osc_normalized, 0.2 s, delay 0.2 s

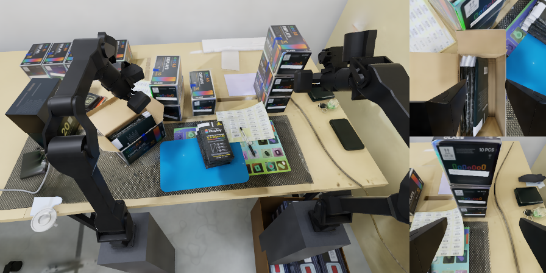R 353 -306 269, 75 1 -66, 0 -100 -2, 86. L 378 265 188, 20 -26 -95, -73 -69 3, 45. Camera -155 73 719, 58 -4 -81, -7 -100 0

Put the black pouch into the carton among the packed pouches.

done
